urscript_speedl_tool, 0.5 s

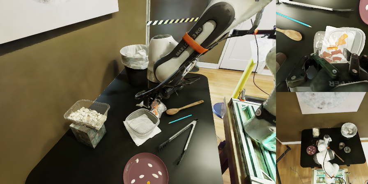R 69 473 512, -3 100 1, -72 -2 -69, 72. Camera 628, -2 60 80, 100 3 0

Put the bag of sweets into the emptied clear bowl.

speedl(in_tool([-0.013, 0.083, 0.036, -0.01, 0.00, 0.01]), a=5)
rq_move(162)
